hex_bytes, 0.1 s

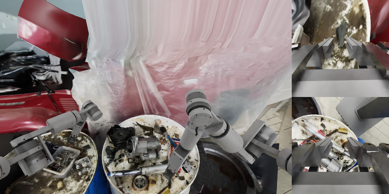R 104 598 292, -10 99 8, -68 -1 -73, 36. L -489 765 596, -50 87 3, 7 1 100, 31. Base. Camera 786, -1 58 82, 100 1 0

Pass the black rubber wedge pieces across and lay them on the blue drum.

8008008008008008007D68008008008008008008F1800800800
